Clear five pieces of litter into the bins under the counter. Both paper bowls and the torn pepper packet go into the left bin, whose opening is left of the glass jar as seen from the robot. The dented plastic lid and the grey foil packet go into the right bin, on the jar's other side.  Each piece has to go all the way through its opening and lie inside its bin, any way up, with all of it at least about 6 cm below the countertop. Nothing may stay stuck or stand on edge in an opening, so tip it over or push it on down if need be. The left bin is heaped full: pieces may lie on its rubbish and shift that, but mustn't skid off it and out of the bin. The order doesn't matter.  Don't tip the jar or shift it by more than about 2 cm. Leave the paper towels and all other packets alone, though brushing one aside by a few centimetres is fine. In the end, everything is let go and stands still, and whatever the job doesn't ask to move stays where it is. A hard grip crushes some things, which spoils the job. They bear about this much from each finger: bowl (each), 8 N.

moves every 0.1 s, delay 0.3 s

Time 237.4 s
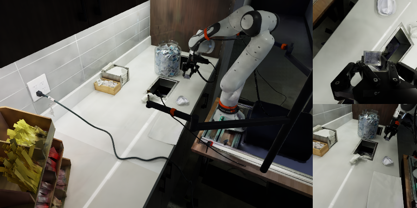C538 R560710602475596487407472475054e631584525

R516503553504493498490
R515503555504493498490
R517503560505492499490
R514503552504493498490
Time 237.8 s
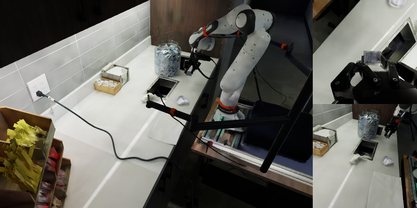C538 R565710613475596489409473469054e627584530

R515503553504493498490
R516504555504493497490
R518503561505492498490
R516504553505493497490
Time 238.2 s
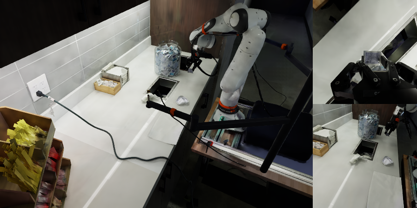C538 R569710623474596490411472463054e621584535

R518504555505493497490
R519504557505492497490
R521504562505492497490
R519504554504493496490
